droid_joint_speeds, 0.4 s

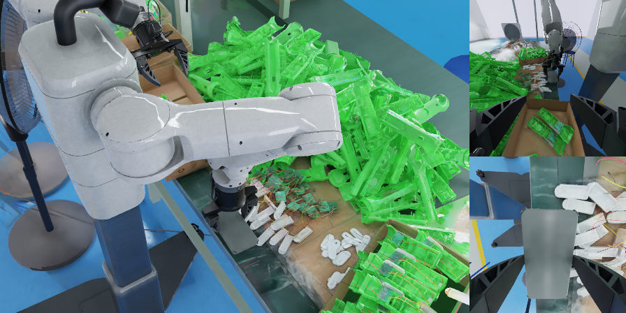R joints 4 -62 -56 -119 78 41 -11, 228 -125 52, 0 1 -100, 100 -1 0, 74. L joints 2 3 27 -100 -58 -23 -71, 269 244 261, -1 -90 -43, -100 0 0, 88. Camera -205 -829 1141, 37 59 -71, 85 -53 0

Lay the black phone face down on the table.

[-0.04, -0.09, -0.06, 0.08, 0.03, -0.09, -0.03, 0.63, 0.00, 0.00, 0.00, 0.00, 0.00, 0.00, 0.00, 0.00]
